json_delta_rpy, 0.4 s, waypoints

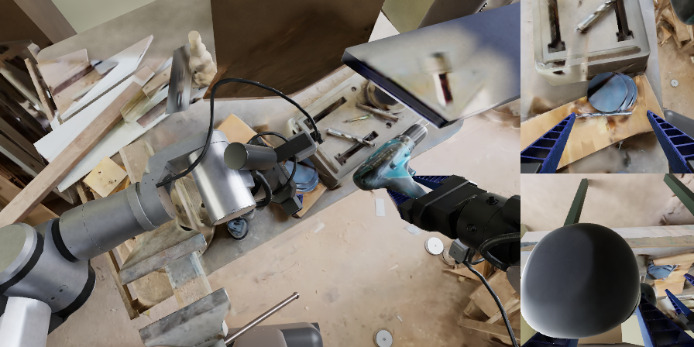R 366 -333 114, 49 22 -84, -40 92 0, 57. L 425 -117 53, 23 -48 -85, -91 -42 0, 103. Camera 237 -43 729, 28 -2 -96, -8 -100 0

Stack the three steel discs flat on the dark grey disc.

{"right": {"position": {"x": -0.1, "y": -0.3, "z": -0.1}, "grip": 0.16}, "left": {"position": {"x": -0.9, "y": -2.3, "z": -2.1}, "rotation": {"roll": -0.1, "pitch": -0.1, "yaw": -0.2}}}
